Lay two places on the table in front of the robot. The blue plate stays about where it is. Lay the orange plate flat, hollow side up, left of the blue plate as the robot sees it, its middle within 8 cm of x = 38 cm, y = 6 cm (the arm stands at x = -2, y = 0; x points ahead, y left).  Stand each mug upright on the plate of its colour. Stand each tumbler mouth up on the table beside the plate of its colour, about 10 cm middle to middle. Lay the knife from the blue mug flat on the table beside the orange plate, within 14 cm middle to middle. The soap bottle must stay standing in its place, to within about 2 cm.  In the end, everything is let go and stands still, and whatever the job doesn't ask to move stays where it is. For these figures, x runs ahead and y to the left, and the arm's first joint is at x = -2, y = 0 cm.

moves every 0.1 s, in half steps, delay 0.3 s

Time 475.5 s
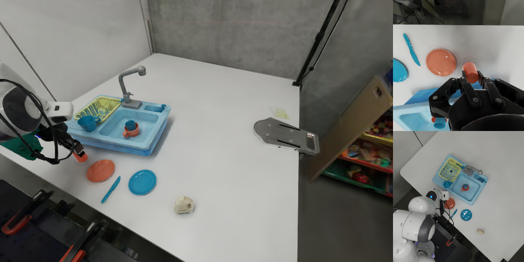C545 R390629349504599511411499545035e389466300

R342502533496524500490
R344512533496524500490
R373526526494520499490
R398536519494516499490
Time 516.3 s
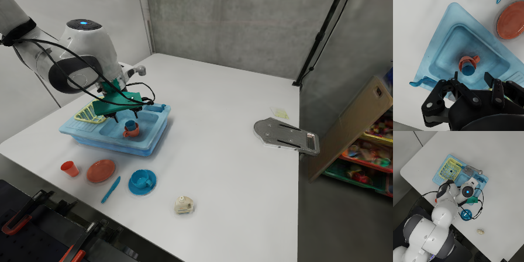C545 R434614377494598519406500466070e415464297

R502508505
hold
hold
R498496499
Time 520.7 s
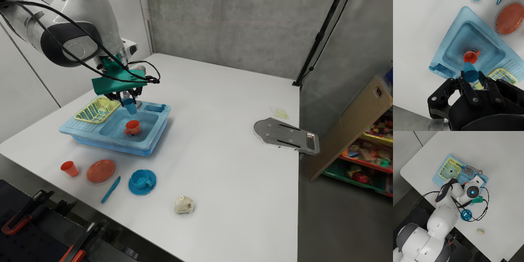C545 R442595378493597522406501466041e415455287

R597540361
R592552372
R591564380
R572594403
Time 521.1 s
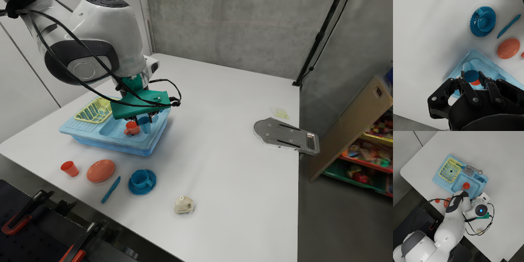C545 R460601355493598519406499466041e422453280

R557620422
R532622455
R518614484
R509584504
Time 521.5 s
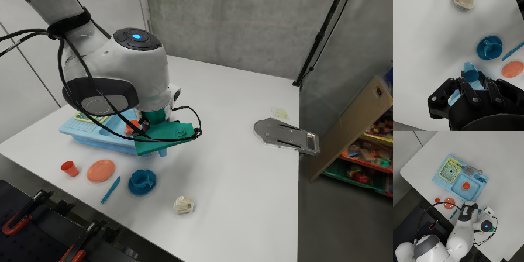C545 R474612337493598519406500466041e433458278

R508558512
R508532512
R511516511
R510502507
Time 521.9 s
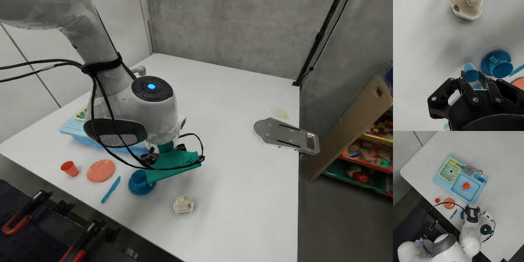C545 R476629332492598518406499466041e446468282

R509496504
R508492501
R508494501
R507494499
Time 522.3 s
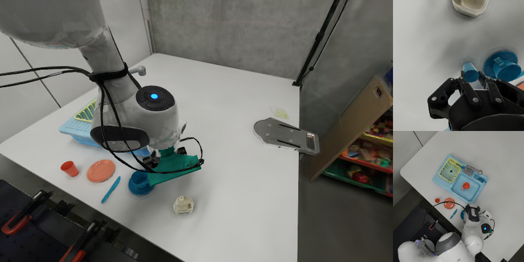C545 R476633333492598518406499466041e449473283

R507494499
R505494498
R504494500
R502494501
R500494500
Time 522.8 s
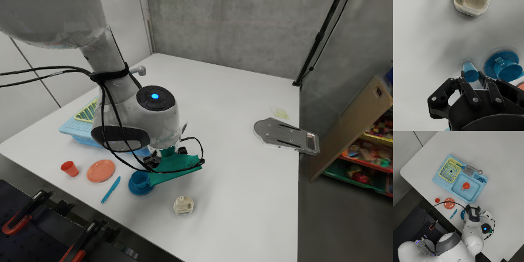C545 R477633334493598519406499466041e449473283

R498494499
R498496499
R498496499
R498496499
R499496497
R499496497
R499496497
R499498497
R497498497
R497498497
R497500497
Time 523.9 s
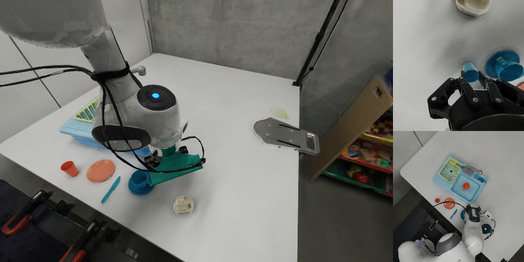C545 R478632334493598519406500466041e449473283

R497500497500500500519
R497500497500500500519
R497498497500500500519
R498498499500500500511
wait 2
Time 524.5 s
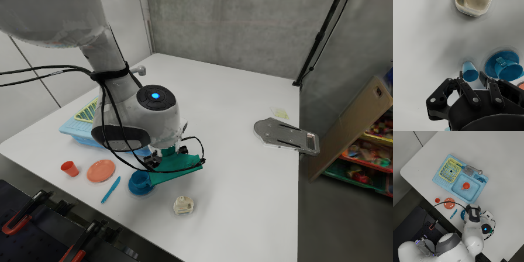C545 R477632334493598519406500466052e449472283

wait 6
R502464496499502502500
R502428494497506501500
R487402510495520502500
R469386526489532504500
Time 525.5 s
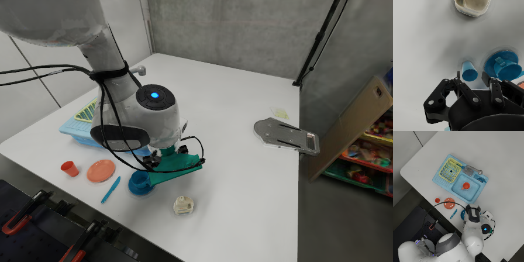C545 R477632334493598519406500466059e448471282

R435410559487544505508
R410438583484550506508
R395470597482556506510
R397492597481560505500
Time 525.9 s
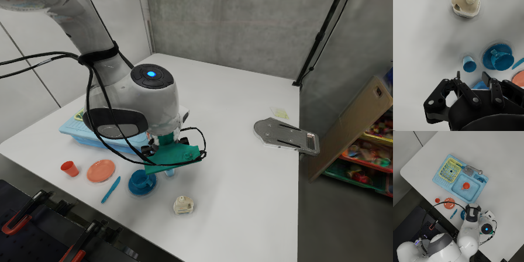C545 R477621336494598519403499476060e440464282

R407502599480562502508
R419504607480564502500
R428508613480562500507
R431514616481562498500
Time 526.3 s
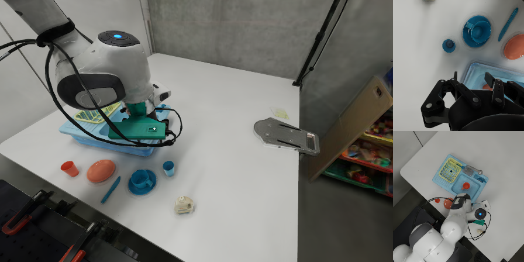C545 R460614350495599513400495503072e422460289

R432522617482558497508
R432530617483556495500
R451544599483544493500
R468556580486534492500
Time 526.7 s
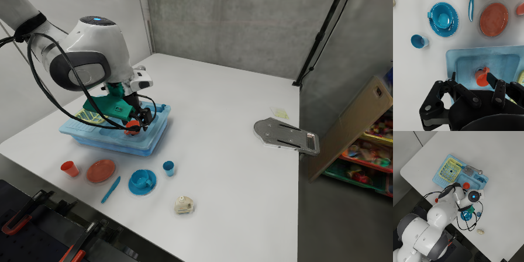C545 R445613366496600507406493534080e408462296

R495550552489520491500
R513538532492512492500
R520522519493506495500
R518510514493504495500
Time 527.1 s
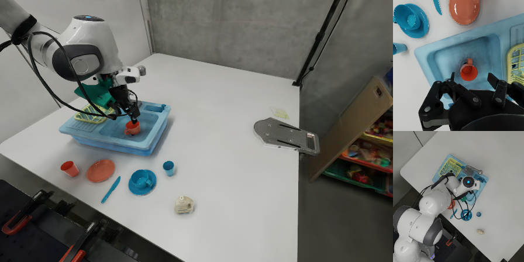C545 R434616379497600503416496554084e399468303

R514506513495504496500
R510506513494502498500
R509508510
R506508507
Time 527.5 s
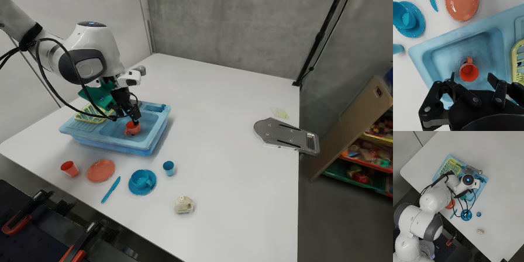C545 R435619380498600502417498556084e398472306

R503506503
hold
hold
hold
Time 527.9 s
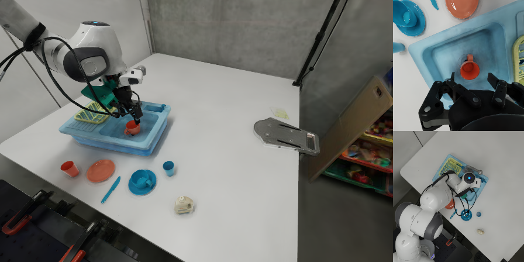C545 R436620382499600500418499557084e398473307

R499496497
R499496497
R499496497
R499496497
R499496497
R499496497
R499496497
R496520498
R496544498
R496556498
R497562501
R501554509
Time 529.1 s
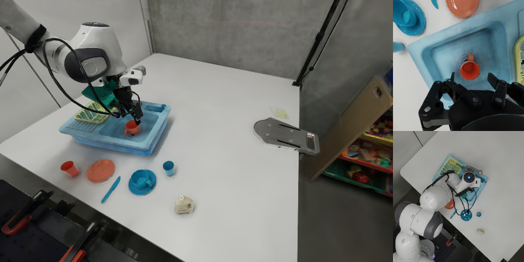C545 R436621382500600499418500557084e397475308

R502544516507502499500
R503530519507502499500
R500522520506502501500
R500516520506502501500
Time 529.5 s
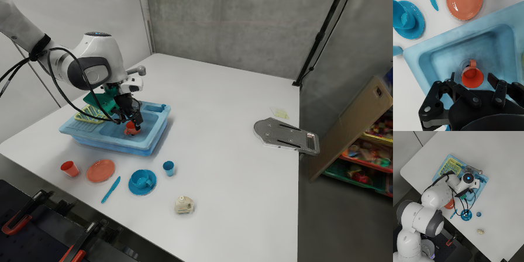C545 R435627379500600497417502556084e398477310

R501514518506502501500
R500514515506502501460
R501516513506502501460
R502514512506502501460
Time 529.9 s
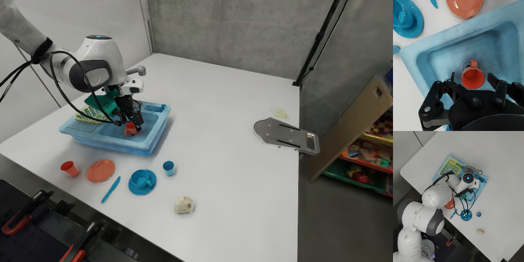C545 R435628380500600497417502556084e398479311

R501512509504500502460
R502506505502498501460
R501506503500498500460
R500506500500496500460
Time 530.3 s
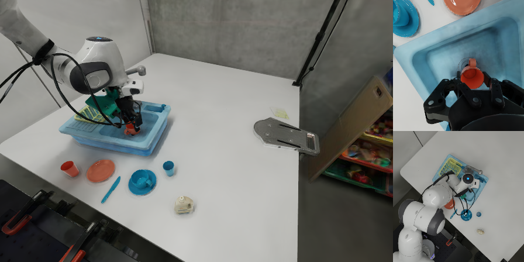C545 R435629381500600499418500558058e398480311

R500506500500498500460
R500506500
R500504500
R500504500
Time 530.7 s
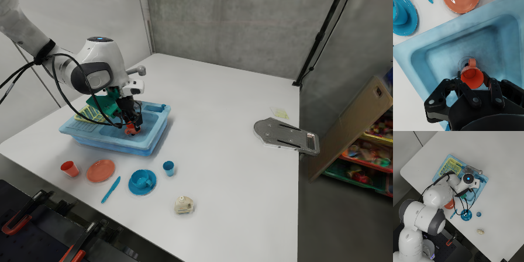C545 R435629382500600500418500557057e399480312

R500504500
R501468498
R501430498
R497378492500498500490
R494332484498496499490
R469328435497494501490
